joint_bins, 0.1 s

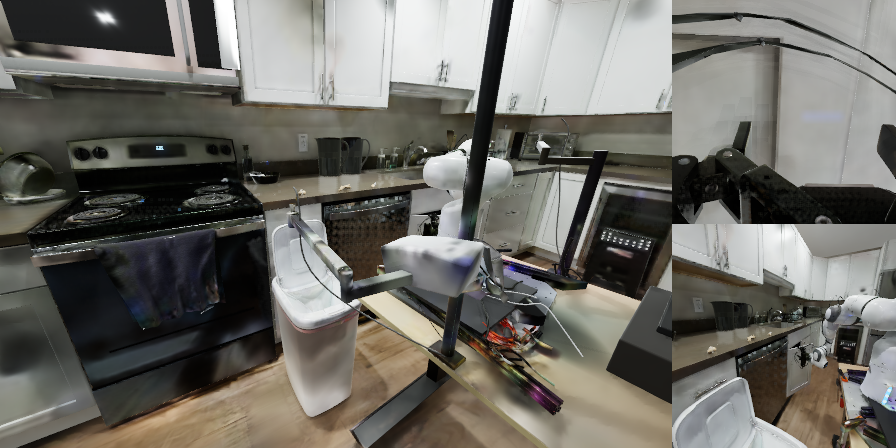R joints -63 79 7 -83 146 105 -85, 516 -587 -242, 87 -49 6, -5 4 100, 87. Camera -461 827 323, 77 -54 -34, -58 -82 0

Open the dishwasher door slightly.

130 113 126 115 122 134 123 211
